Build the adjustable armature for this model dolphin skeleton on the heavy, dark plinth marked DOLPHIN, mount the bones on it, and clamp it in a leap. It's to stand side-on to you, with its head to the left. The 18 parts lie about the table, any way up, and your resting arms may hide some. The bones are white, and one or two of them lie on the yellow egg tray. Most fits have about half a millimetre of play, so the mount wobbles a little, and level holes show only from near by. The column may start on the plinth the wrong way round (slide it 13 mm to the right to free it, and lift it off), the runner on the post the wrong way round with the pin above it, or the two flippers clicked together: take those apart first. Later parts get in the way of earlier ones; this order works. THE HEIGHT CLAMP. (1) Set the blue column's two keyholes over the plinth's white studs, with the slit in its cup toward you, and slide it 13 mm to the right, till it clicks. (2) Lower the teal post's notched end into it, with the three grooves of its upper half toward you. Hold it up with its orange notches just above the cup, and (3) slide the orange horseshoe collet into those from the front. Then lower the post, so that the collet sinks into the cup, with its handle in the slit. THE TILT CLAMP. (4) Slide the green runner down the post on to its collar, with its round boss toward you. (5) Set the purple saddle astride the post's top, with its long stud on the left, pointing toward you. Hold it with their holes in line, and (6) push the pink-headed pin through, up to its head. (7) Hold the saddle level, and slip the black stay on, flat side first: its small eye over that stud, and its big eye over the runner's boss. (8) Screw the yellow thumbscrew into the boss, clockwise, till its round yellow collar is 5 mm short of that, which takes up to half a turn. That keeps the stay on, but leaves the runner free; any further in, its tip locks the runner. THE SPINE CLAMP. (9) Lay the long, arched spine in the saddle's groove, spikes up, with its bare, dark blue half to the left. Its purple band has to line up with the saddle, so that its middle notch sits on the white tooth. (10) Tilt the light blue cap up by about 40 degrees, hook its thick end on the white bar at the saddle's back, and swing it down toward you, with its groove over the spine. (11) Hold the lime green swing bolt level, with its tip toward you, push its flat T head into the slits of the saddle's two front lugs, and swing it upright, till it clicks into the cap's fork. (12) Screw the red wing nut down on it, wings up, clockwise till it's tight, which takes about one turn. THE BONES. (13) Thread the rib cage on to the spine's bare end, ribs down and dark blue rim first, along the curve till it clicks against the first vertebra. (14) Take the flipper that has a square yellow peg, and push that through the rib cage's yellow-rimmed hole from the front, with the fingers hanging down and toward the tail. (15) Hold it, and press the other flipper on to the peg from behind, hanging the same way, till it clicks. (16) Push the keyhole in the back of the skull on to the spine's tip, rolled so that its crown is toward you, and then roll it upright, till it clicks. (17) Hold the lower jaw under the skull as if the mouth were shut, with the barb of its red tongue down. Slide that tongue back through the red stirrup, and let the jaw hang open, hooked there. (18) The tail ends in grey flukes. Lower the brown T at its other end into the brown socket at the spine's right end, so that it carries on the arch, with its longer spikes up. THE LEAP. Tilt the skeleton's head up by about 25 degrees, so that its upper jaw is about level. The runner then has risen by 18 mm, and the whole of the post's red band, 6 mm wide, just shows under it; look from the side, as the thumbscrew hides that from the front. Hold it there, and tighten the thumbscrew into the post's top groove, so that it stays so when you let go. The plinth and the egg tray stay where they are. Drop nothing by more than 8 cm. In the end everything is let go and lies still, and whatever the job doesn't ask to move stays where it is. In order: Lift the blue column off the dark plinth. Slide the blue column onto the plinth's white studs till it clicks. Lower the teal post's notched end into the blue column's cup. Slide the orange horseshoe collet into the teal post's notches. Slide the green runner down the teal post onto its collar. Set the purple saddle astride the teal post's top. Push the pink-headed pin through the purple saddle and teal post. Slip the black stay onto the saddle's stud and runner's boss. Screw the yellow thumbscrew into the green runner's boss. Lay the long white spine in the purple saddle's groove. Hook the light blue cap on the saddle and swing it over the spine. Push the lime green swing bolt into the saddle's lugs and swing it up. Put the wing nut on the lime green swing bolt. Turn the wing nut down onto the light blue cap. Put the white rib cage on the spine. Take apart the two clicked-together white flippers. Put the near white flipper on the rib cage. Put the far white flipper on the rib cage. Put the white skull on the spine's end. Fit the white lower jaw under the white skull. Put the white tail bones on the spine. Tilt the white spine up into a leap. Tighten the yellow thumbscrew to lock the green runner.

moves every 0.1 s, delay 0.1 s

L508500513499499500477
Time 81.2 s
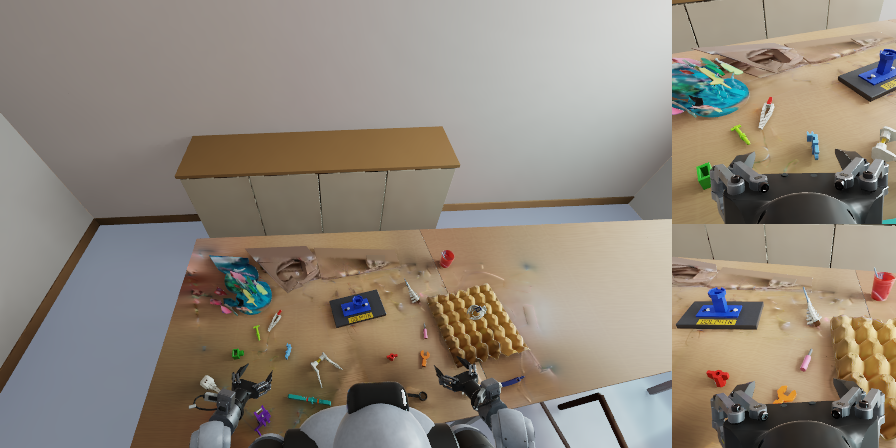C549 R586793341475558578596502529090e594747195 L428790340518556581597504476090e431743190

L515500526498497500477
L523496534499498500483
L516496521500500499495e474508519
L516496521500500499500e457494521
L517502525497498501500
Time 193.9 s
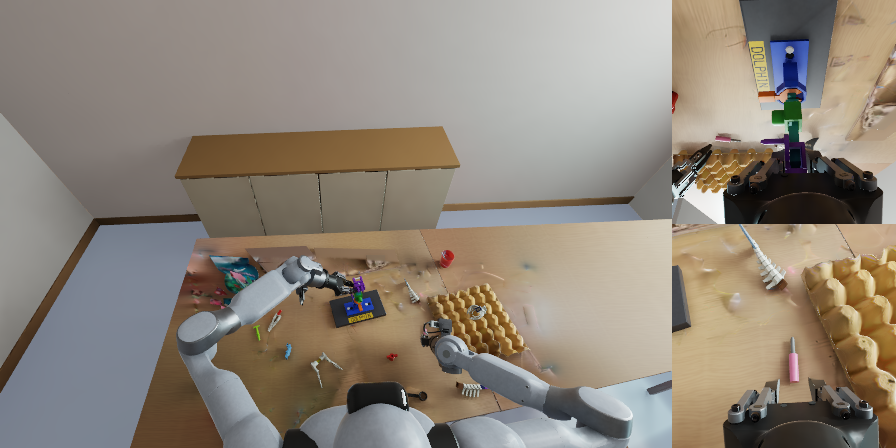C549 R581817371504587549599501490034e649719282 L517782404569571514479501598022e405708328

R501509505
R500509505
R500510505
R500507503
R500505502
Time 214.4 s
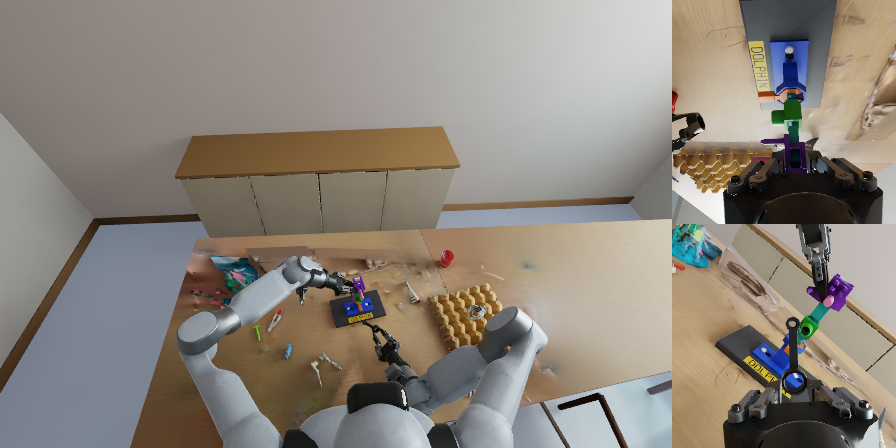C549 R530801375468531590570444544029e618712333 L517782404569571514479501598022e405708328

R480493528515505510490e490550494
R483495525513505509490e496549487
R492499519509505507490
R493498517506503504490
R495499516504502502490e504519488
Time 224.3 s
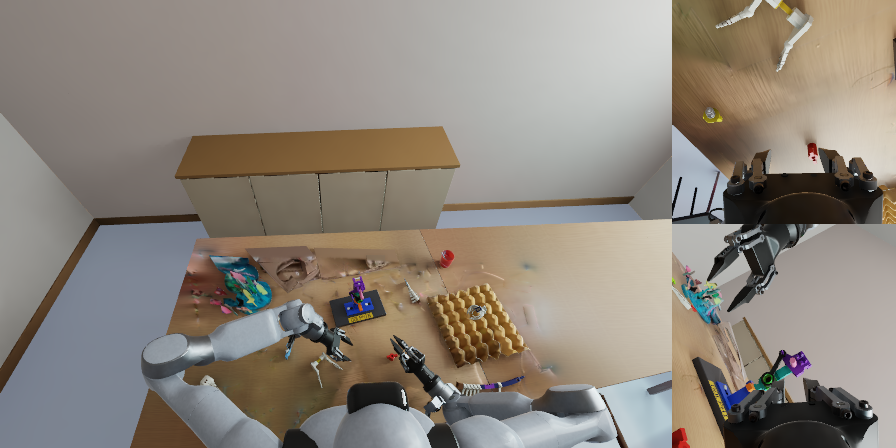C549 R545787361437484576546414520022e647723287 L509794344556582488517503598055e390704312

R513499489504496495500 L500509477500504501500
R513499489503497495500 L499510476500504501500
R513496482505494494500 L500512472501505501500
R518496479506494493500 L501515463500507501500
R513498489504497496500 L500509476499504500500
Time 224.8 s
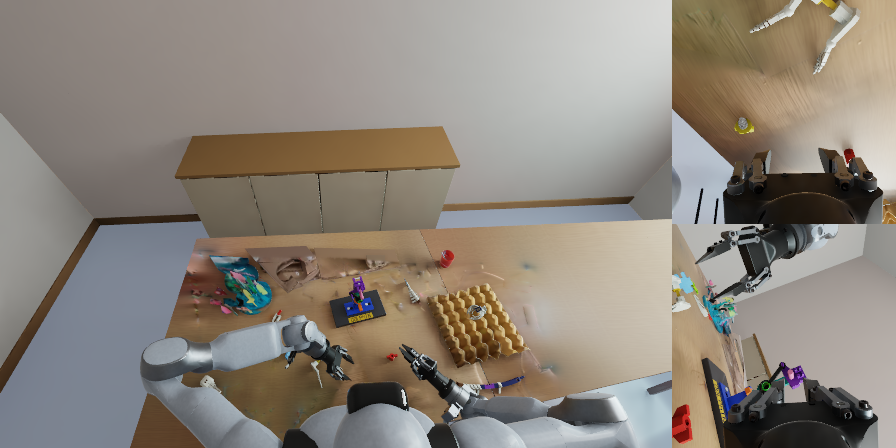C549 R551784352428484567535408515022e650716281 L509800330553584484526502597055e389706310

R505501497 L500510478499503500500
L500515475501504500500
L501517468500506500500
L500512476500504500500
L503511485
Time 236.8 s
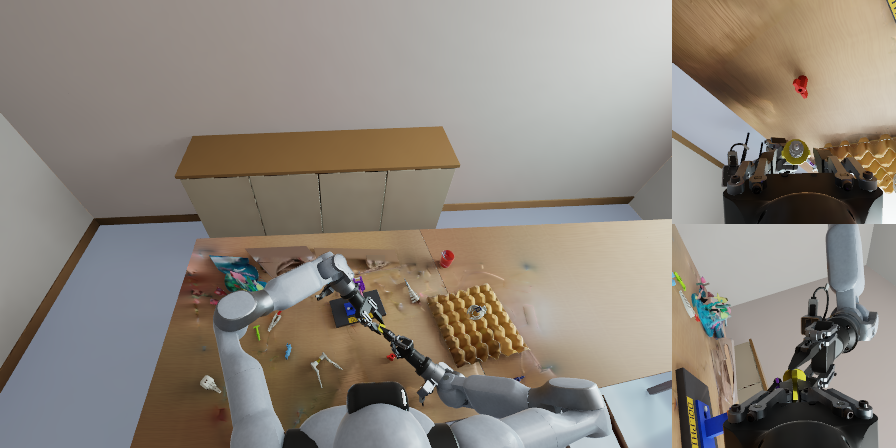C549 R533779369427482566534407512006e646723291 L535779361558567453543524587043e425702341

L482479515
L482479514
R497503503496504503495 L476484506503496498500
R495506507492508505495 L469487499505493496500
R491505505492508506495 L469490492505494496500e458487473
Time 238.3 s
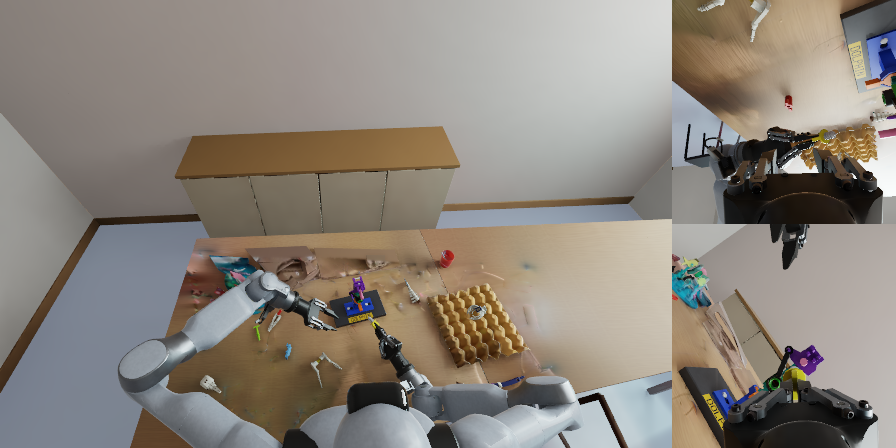C549 R529788376453492588555419523006e639737296 L496766360575564485518501598043e384696302

R492503506493508506495 L465492491506492496500
R494501504495505504495e494513498 L480494491504496497500
R494500504496504504495e494513497 L480495492504495497500e489508466
R495504507494507504495 L474493491506494497500
R492504507493508506495 L466493491506492496500
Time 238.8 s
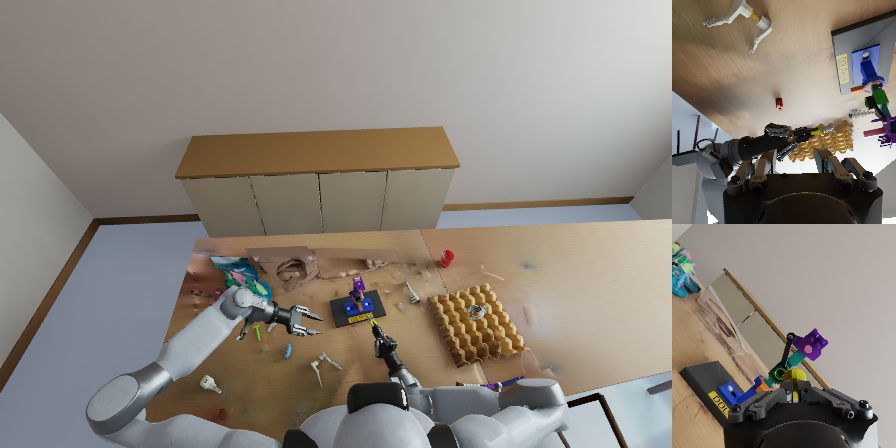C549 R527791378464499593563426524006e635743296 L483763357580561500507491599043e377699283

R494500504496505504495 L482494493504495497500
R495501504496505504495 L480495493504495497500
R495504507494507505495 L474493490505494497500
R492504507493508506495 L466494490505492496500
R495500505496505504495 L481495493504495497500
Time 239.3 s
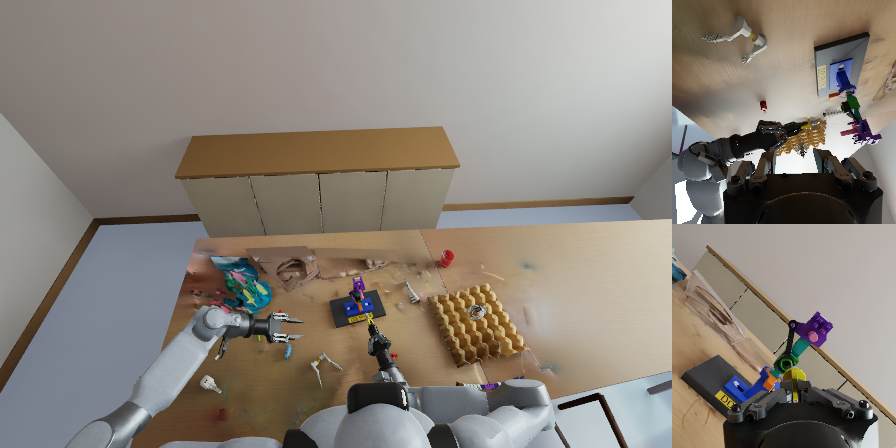C549 R525794381476508597572434523006e629751298 L468760355582555515494482598043e374701261

R495500505496505504495 L479497493503495498500
R496504507494507504495 L474494491505494497500
R493504507493508506495 L466493491506492496500
R496502505496505504495 L480496493504495497500
R495500512497503502495 L479496493503495497500e505492477
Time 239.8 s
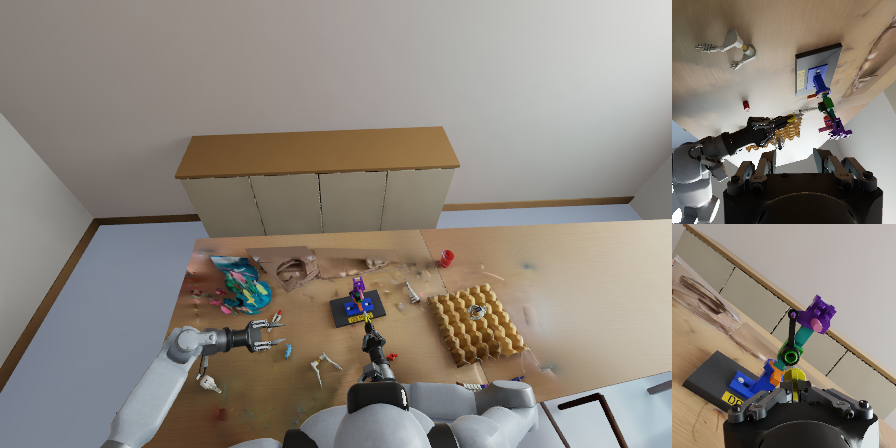C549 R523796383486516598579443521006e623758299 L455757352582549529481475595043e375702243

R494502520497504502495 L472494492505493497500e508489472
R491498523498504503495e484511506 L466495492505492497500
R495499516499503502495 L478496495503495498500
R498499507 L482498496503496498500
R499500502 L483497495503496498500
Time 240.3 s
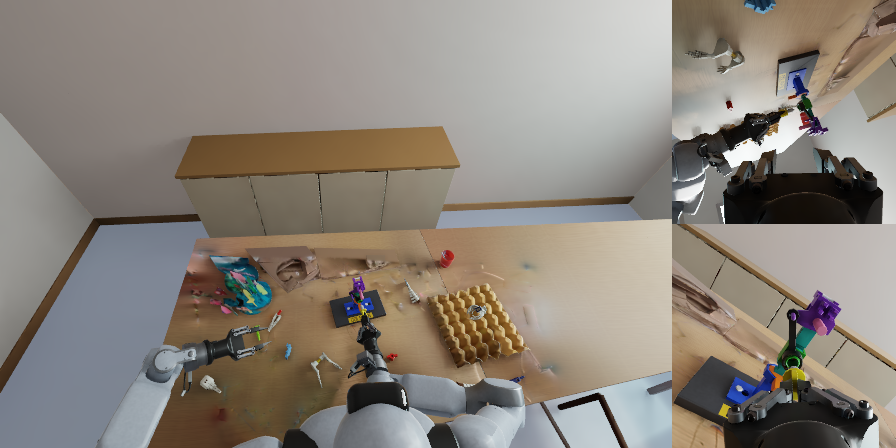C549 R520797390491520598582446519006e617762301 L443755349581542541471469590043e379699231

L482498496502495498500
R499498501 L487497497502497498500
R499498501 L490498497502497498500
R499498501e500496505 L492499498502498499500
Re500496506 L494499498
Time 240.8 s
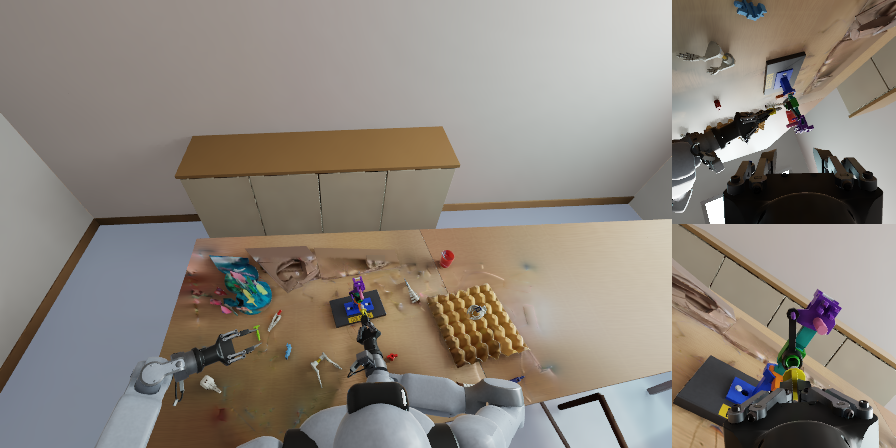C549 R520798390491521597582446519006e617762301 L436754347579537548464466587043e381699226

R499498500 L494498499501499499500
L494498499
L495498499501498499500
L495498499
L497498499
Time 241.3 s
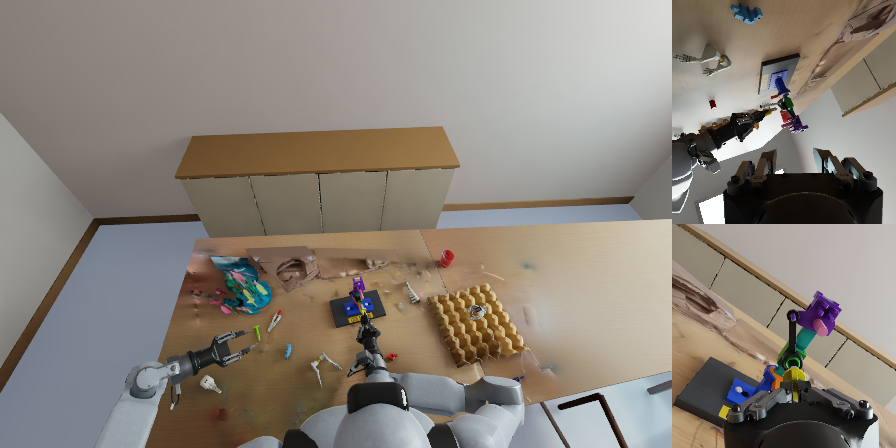C549 R520797390491520598582446519006e617761302 L433753347579536550462465585043e382699224

Le502507497
Le502507497
hold
hold
hold
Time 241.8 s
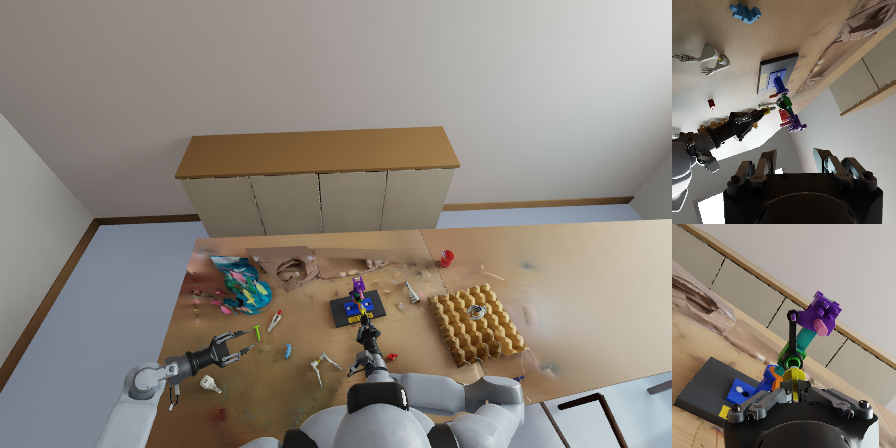C549 R520797391491520598582446519006e617761303 L432753347579536550461465585043e382701223

hold
R499500503
R499501506500499500495
R498501507
R500501507
R499501506501499500495
R498500507
R499501505
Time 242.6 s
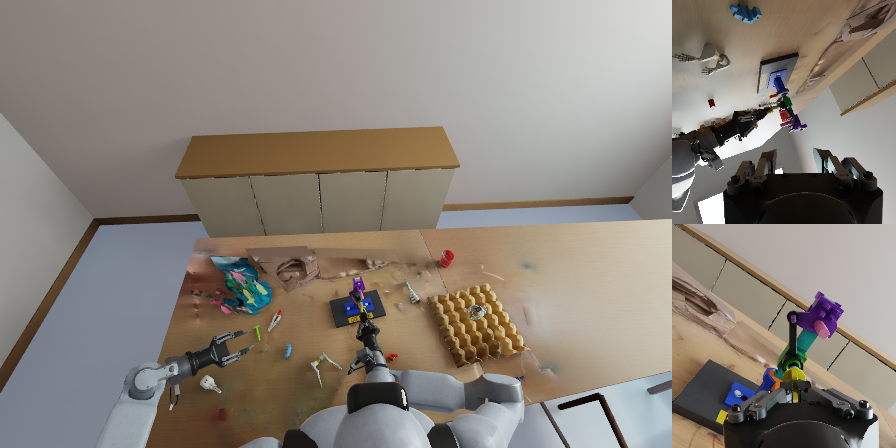C549 R519797393489519598582446520006e617760304 L432753347579536550461465585043e382701223

R499501502
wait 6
R499500502
R498500504
R498499506
R499499506
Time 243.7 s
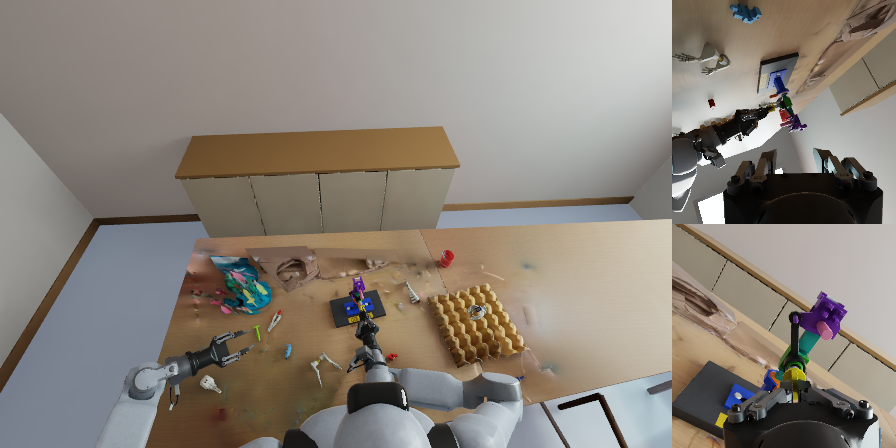C549 R519798395489519598582446520006e616761304 L432753347579536550461465585043e382701223

R500500505
R500500500
hold
hold
R501499499
R501499498
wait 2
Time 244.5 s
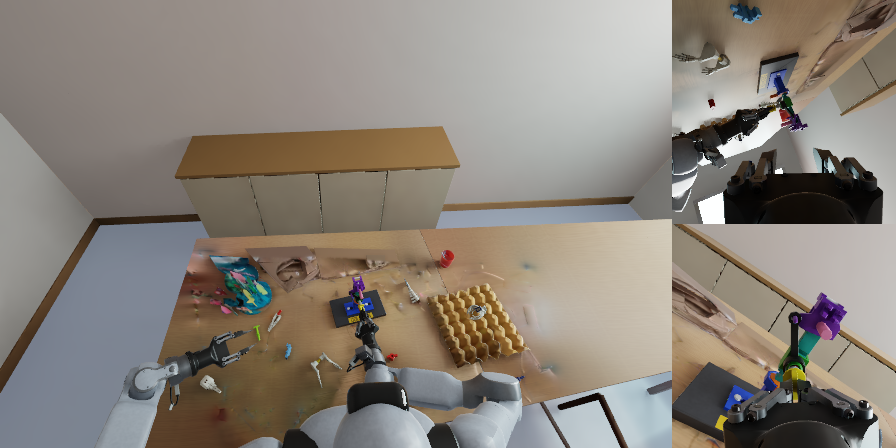C549 R518797395489519597582446520006e616761305 L432753347579536550461465585043e382701223

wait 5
R501500499499501499495
R502499497499502498495
R500498498
hold
hold
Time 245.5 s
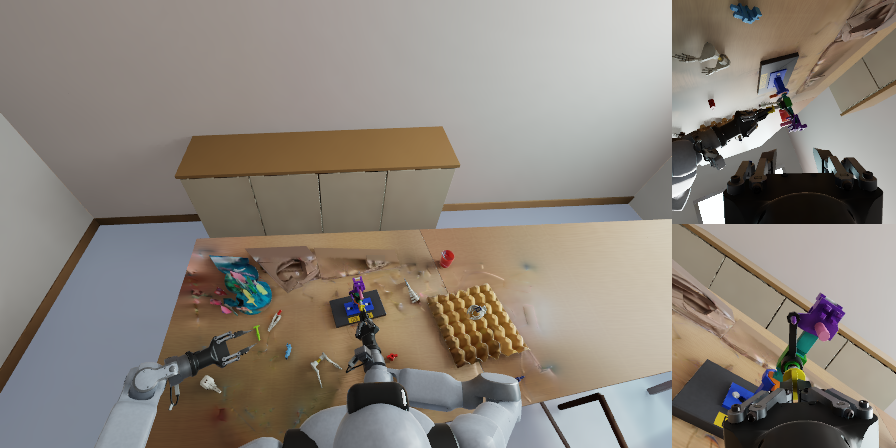C549 R519797394491520598581445519006e616761304 L432753347579536550461465585043e382701223

hold
R499501499501502501495
R499502499502502501495
R498503499
R500503500
hold
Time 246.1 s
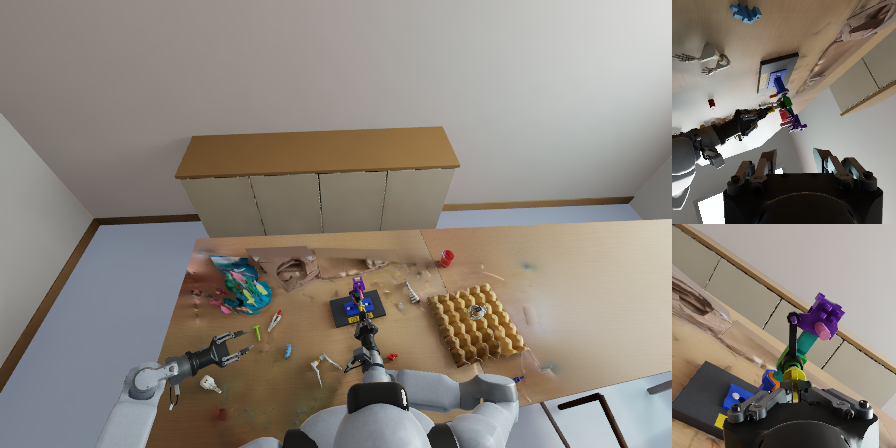C549 R519797394493518598582445516006e614763304 L432753347579536550461465585043e382701223

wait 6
R500500502
R500501504
R499500506
R499499507
R499499505
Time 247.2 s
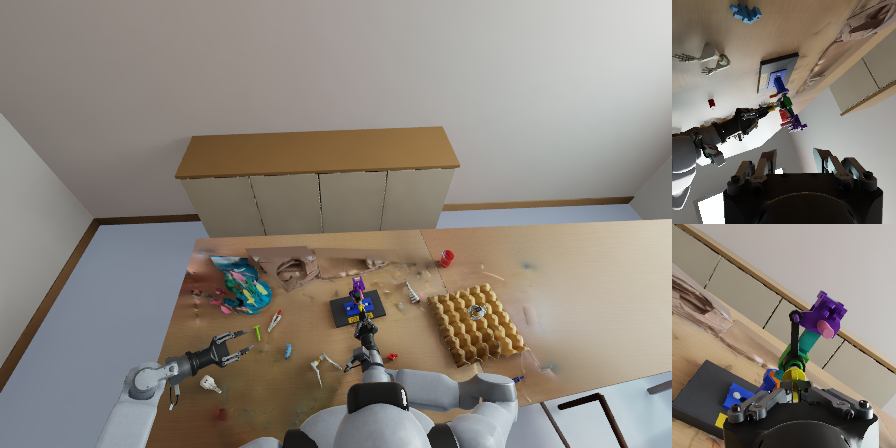C549 R518798395493518598582445516006e614763305 L432753347579536550461465585043e382701223

R499499506
R500500500
R500500500
R500500499
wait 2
R501498499499500499495
R502497498498499499495
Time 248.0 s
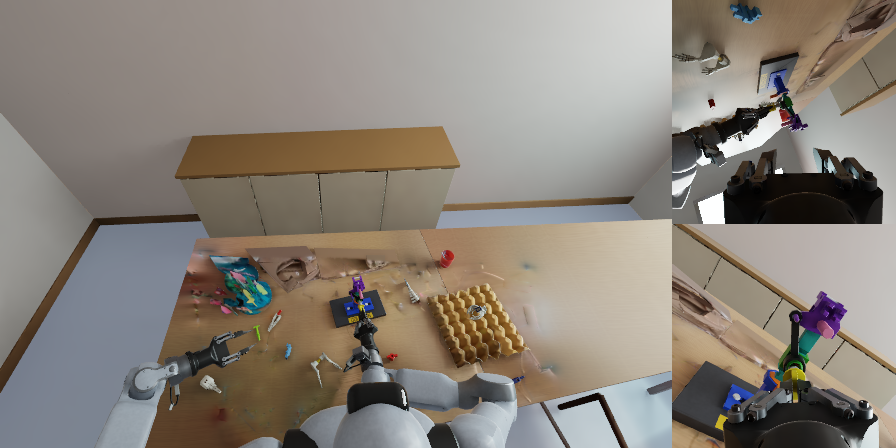C549 R518798395493519598582445517006e614763305 L432753347579536550461465585043e382701223

R501496499
R501497501
hold
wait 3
R500500502501501501495
R500501502502502501495
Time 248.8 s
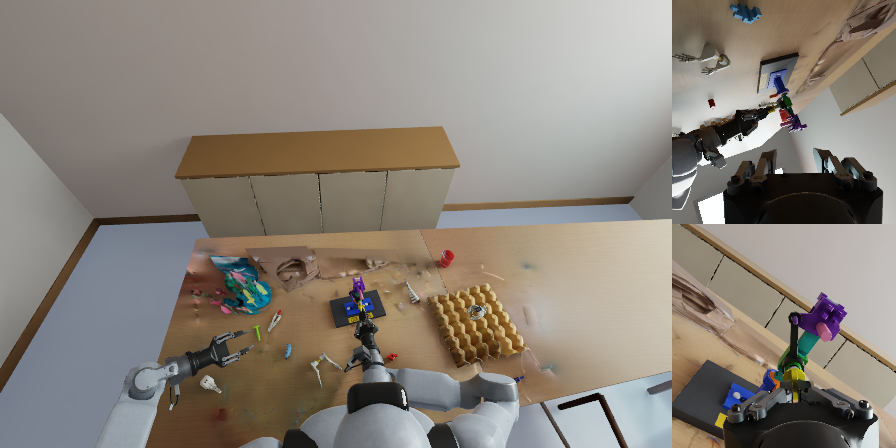C549 R519797395492520598582445518006e614762305 L432753347579536550461465585043e382701223

R499501503
R499501505
R499500505
R499500505
R498500505
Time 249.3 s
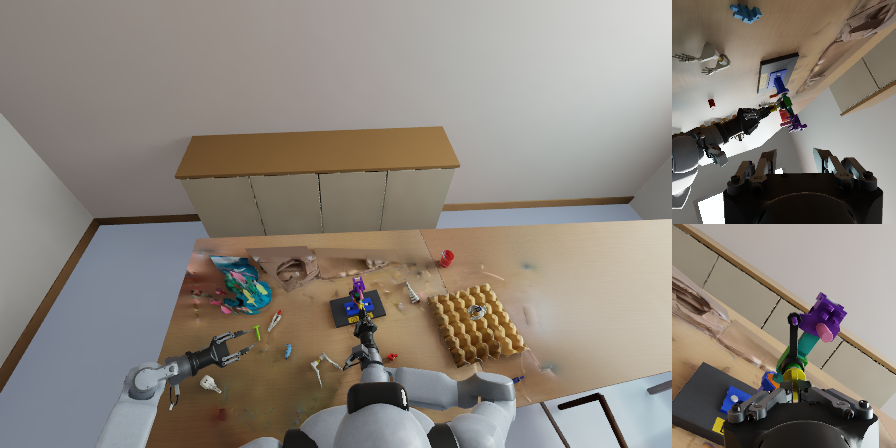C549 R518798396493518598582445516006e613763305 L432753347579536550461465585043e382701223

R498499506
R499500504
hold
hold
hold
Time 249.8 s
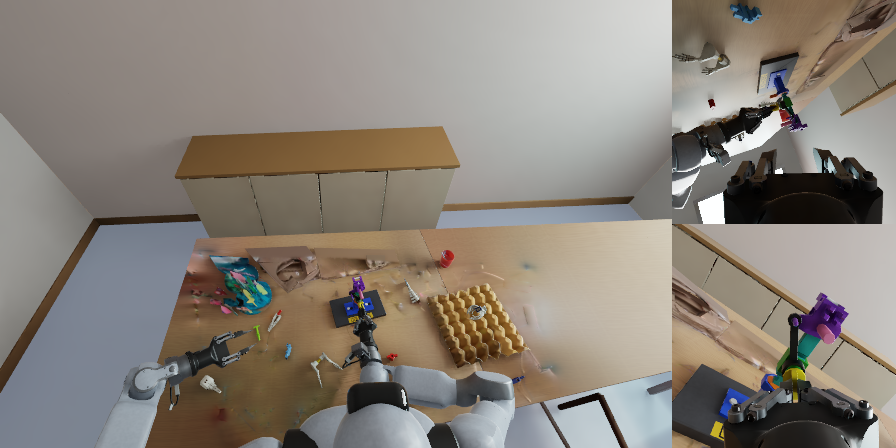C549 R518798398494518598582445516006e613763306 L432753347579536550461465585043e382701223

R500500501498499508495
R500500501495497516495
R501500500494497518495
R501500500494498518495
R500500500494499518495
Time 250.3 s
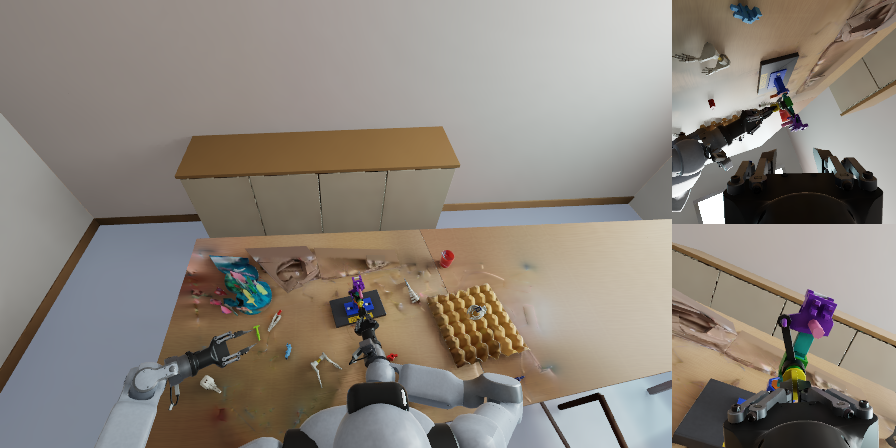C549 R517797398486522597591465521006e617761303 L432753347579536550461465585043e382701223

R500500500495499519495
R500500501495499519495e508503482
R500500501495500518495e506505482
R501500500495500519495
R500500500495500519495
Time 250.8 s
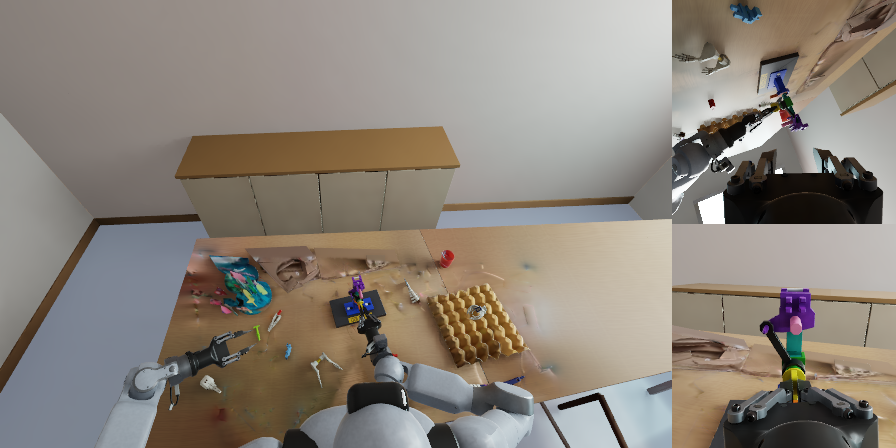C549 R516796398476524594597500524006e621761296 L432753347579536550461465585043e382701223

R500500501495500518495
R500500501495500518495
R500500500495500519495
R500500500495500519495e502506483
R500500501495500518495e501507483
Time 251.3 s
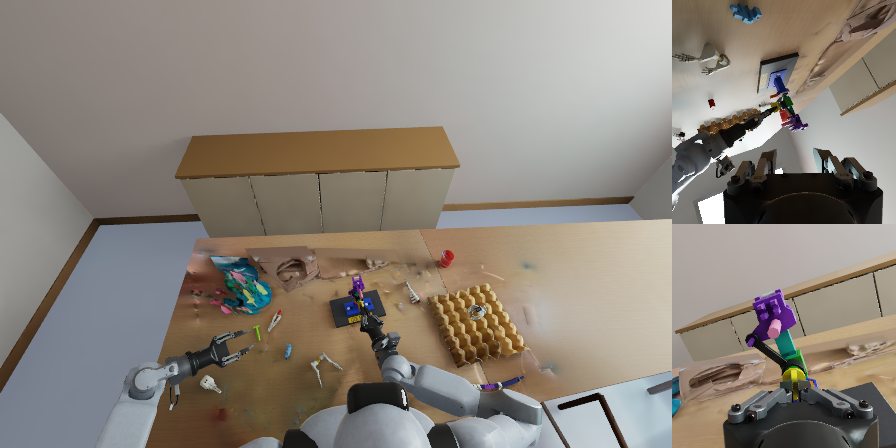C549 R515795398468523592591536523006e624761291 L432753347579536550461465585043e382701223

R501500501495500519495
R500500501495500519495
R500500501496500518495
R500500501496500518495
R500500500495500518495
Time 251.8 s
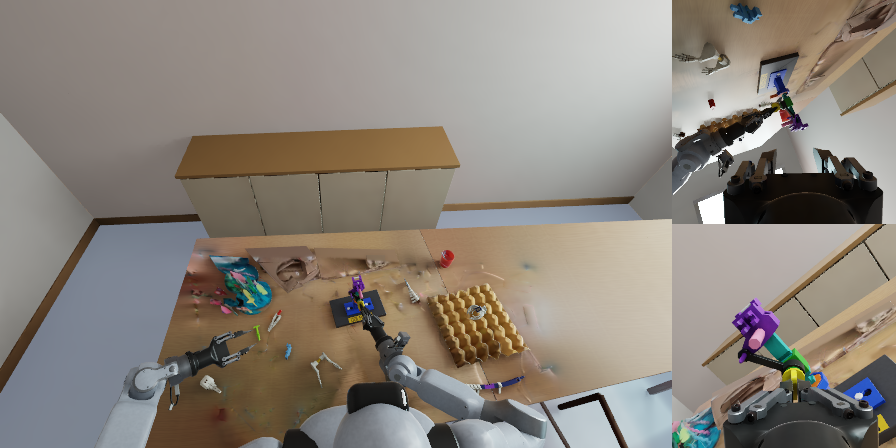C549 R515793398460518590573566518006e624763284 L432753347579536550461465585043e382701223

R500500501495500519495
R500500501495500519495e493511483
R500500501495500518495e491513482
R500500501495501519495
R500500501495501519495
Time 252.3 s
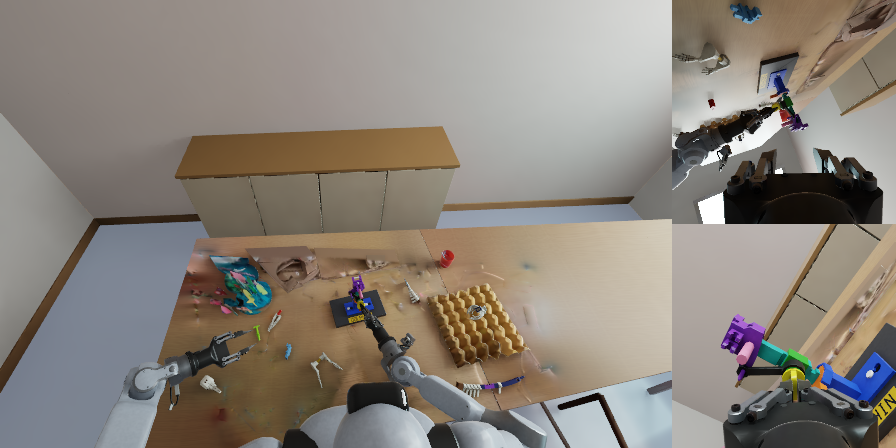C549 R515792398455512588545588512006e622767277 L432753347579536550461465585043e382701223

R500500501495500518495
R500500501495500518495
R500500501495500519495
R500500501497500511495
hold
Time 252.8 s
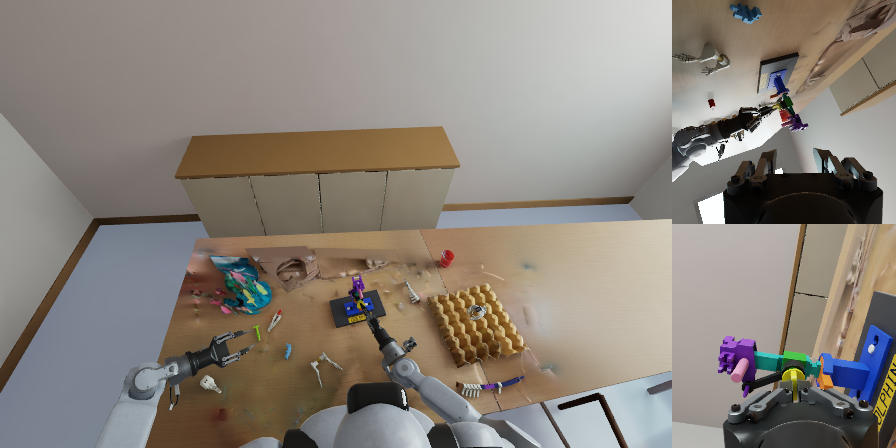C549 R515791398452504588515599504006e618771272 L432753347579536550461465585043e382701223

Re497503496
Re497503496
hold
hold
hold
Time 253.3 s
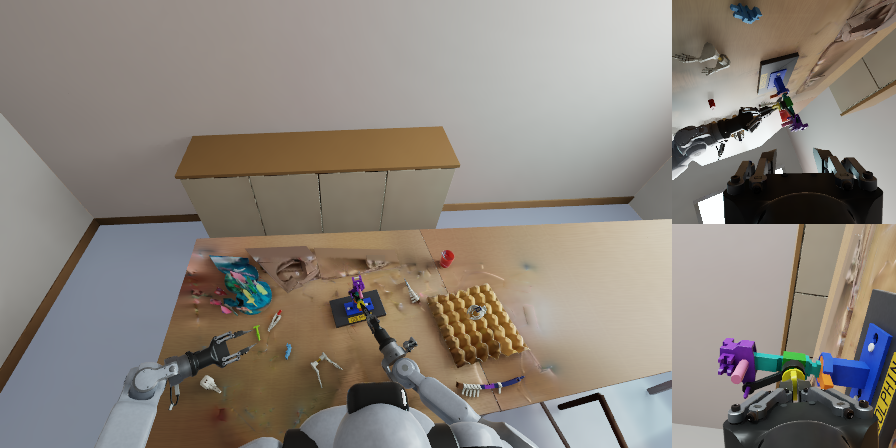C549 R515791398452504588514599503006e617772271 L432753347579536550461465585043e382701223

R500500500500500500514
R500500500500500500510
R500500500500500500508
hold
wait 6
R506500490
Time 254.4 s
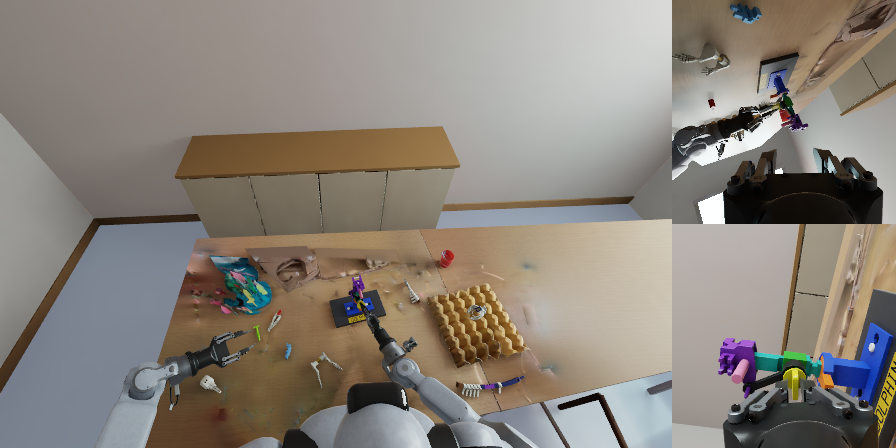C549 R515791398452503588513599503014e617772270 L432753347579536550461465585043e382701223

R511500480
R514500474500500500523
R514499473499500500523
R521501475495503499516
R526501476492504498500e518481475
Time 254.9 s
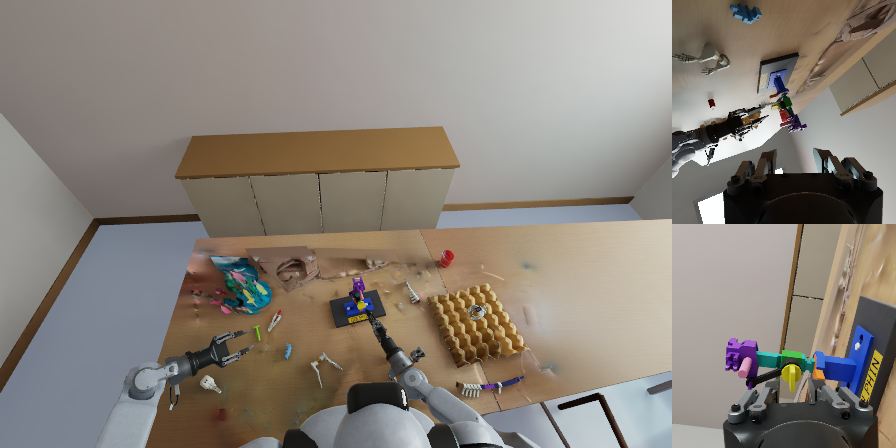C549 R522791389454506588515599501035e624767263 L432753347579536550461465585043e382701223

R527500477492504498500e518480476
R527500478492505499500
R528502478492505498500
R528502478491505498500
R516500486495503499500
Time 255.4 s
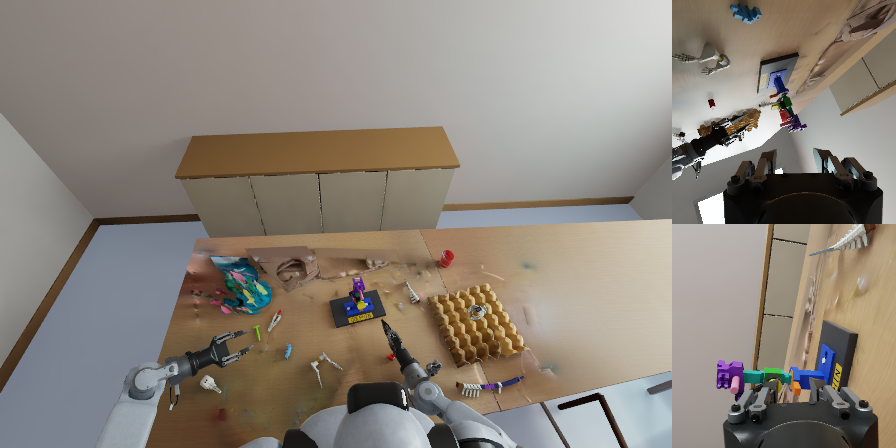C549 R538793379463521590518597485037e633756253 L432753347579536550461465585043e382701223

R515499486495502499500
R524502481492504498500
R529502478491505498500e513473480
R515500485495503499500e503488481
R517501486495503499500
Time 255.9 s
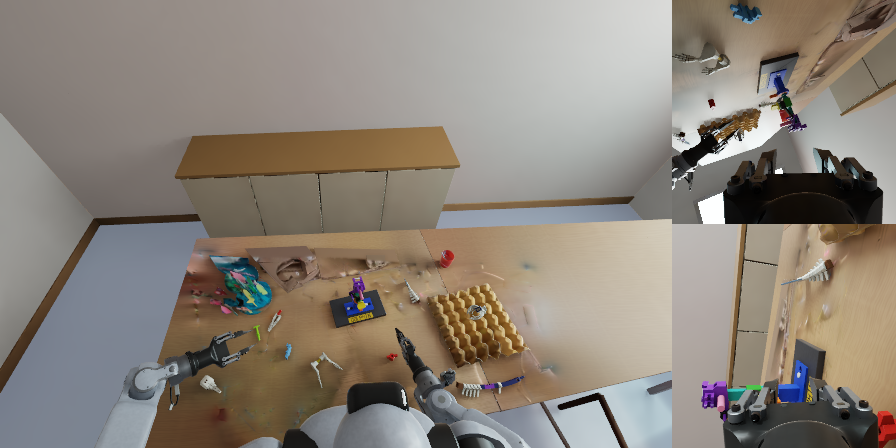C549 R549794371470533590519594472037e640744247 L432753347579536550461465585043e382701223

R524502482493504499500
R529502478491505498500
R515500486495503499500e504484487
R515500486495502498500e501486483
R525503481492505498500
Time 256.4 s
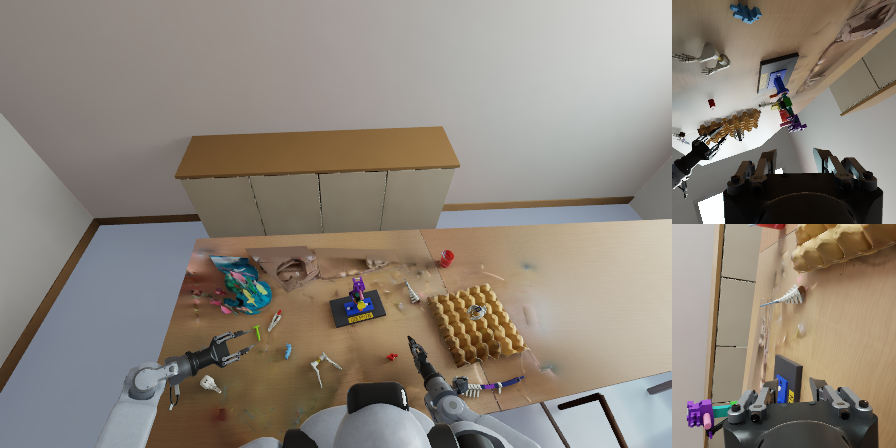C549 R560796364478544587519590460037e644732242 L432753347579536550461465585043e382701223

R529502479491505498500
R515501487495503499500
R516500487495503498500e497487481
R524502481492504498500e494483471
R529501479491505498500
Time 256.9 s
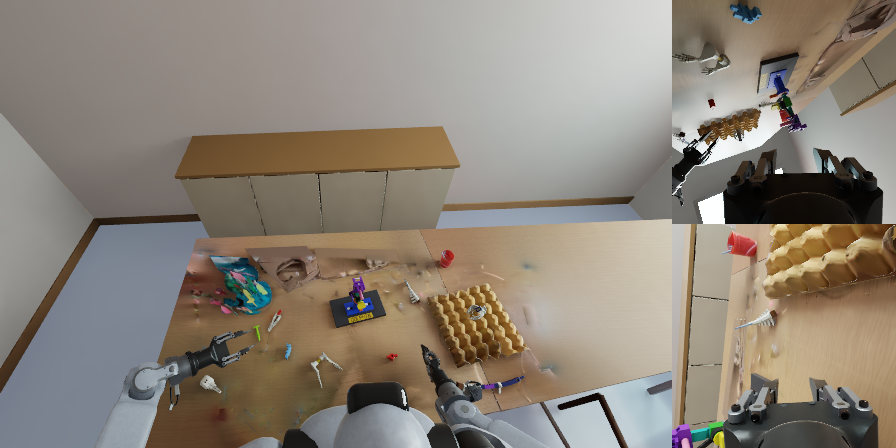C549 R572798356486555582518583447037e645721236 L432753347579536550461465585043e382701223

R517500487495503499500
R517501487495503499500e491492477
R524503482492505499500e487490469
R530502479491506498500
R516500488495503499500
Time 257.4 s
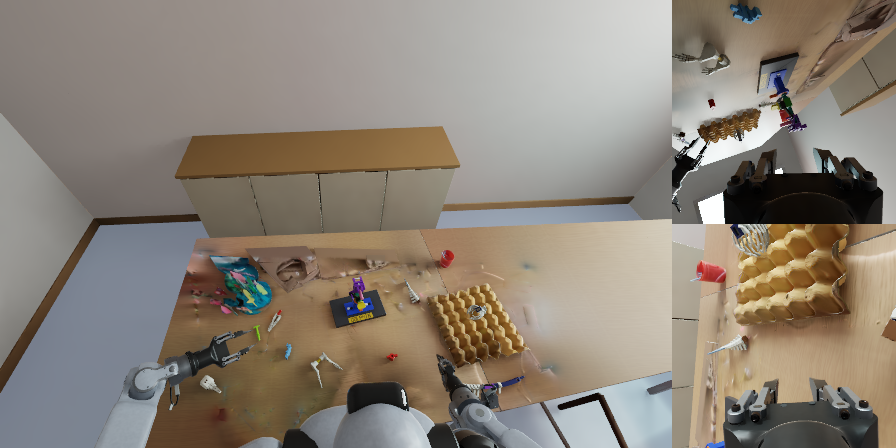C549 R585800348494566575515574435037e641714224 L432753347579536550461465585043e382701223

R517500487495503499500
R523502482493504498500
R530502479492506497500
R517501487495503499500e490495485
R517501488495503499500e490496486
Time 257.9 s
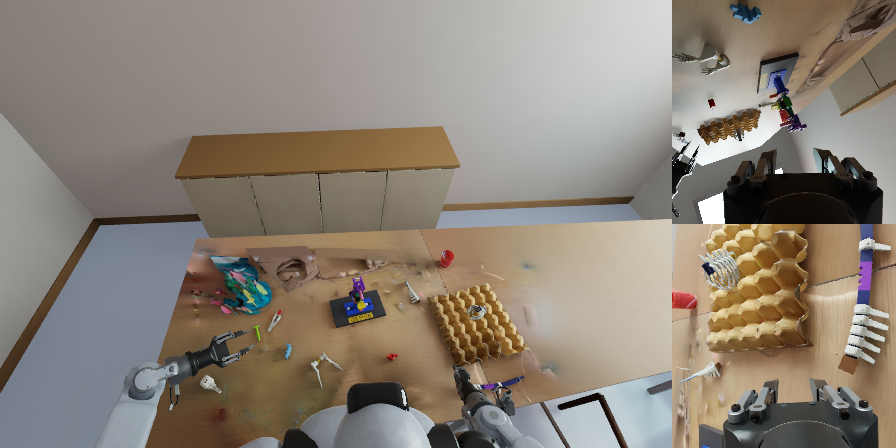C549 R598801340502575566512565425037e636707214 L432753347579536550461465585043e382701223

R524502483492505498500
R529502480491505498500
R517500488495503499500
R519502488495504498500
R522503484493504499500
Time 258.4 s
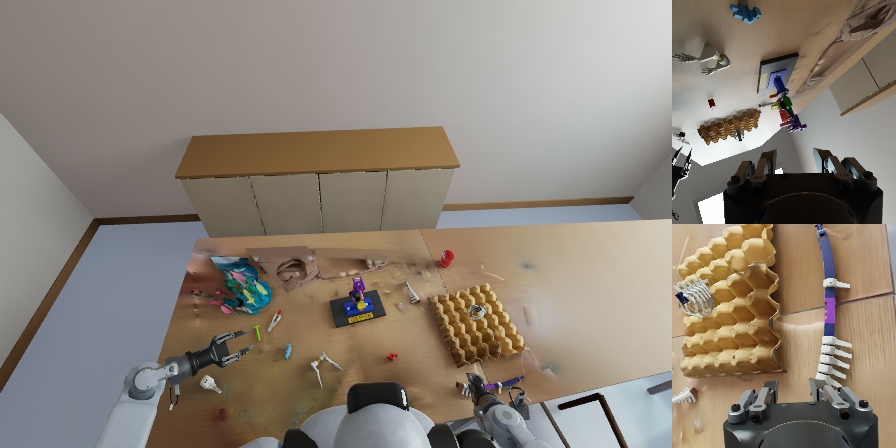C549 R609803332509582556508555417037e632704208 L432753347579536550461465585043e382701223

R524502484493504499500
R521502487495504498500
R510501493497502499500
R507506497498501500500e499507499
R507509499498501500500e501509502
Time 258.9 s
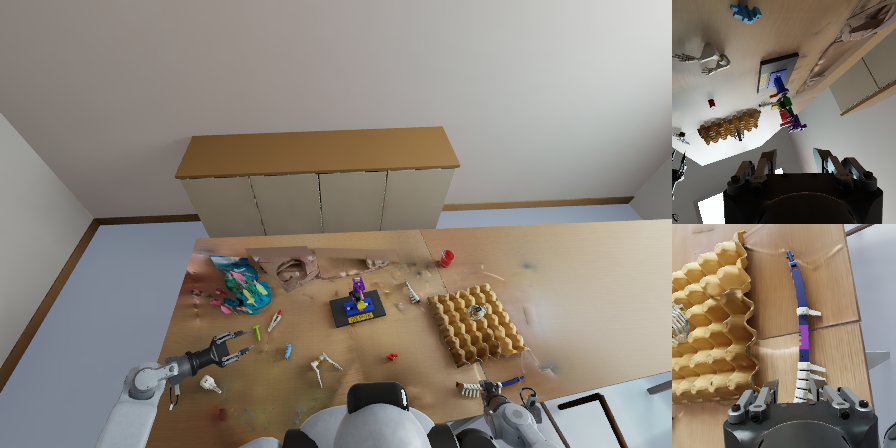C549 R617804327513586549504549413037e630702206 L432753347579536550461465585043e382701223

R507510499
R505508500498501500500
R504507500
R502506500
R502506500499500500500
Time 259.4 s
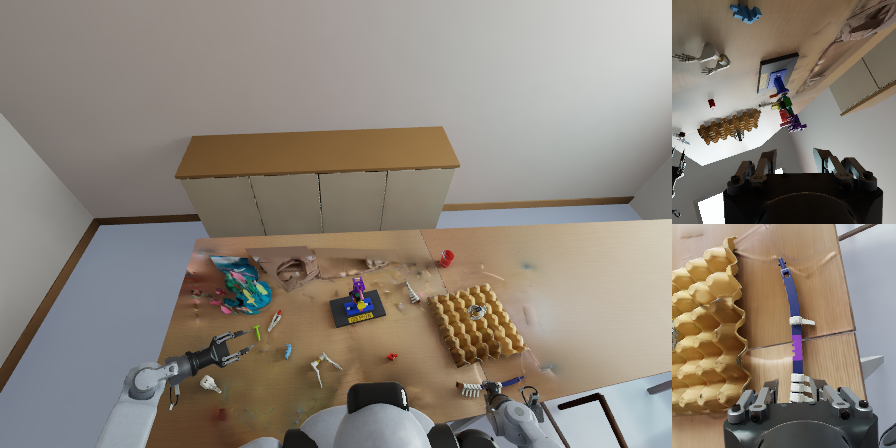C549 R621808327514588546503546411037e631705208 L432753347579536550461465585043e382701223

R501505500
R502505500499501500500e501508501
R501505500e500508500
R500503500
hold
